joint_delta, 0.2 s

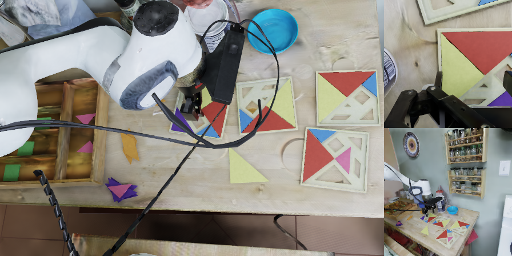R joints 76 41 -72 -139 62 135 -125, 468 -14 30, 0 0 -100, -99 17 0, 77. Camera 144 -205 856, 28 24 -93, 7 -97 -23

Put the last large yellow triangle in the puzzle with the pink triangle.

R561483437432504507527501
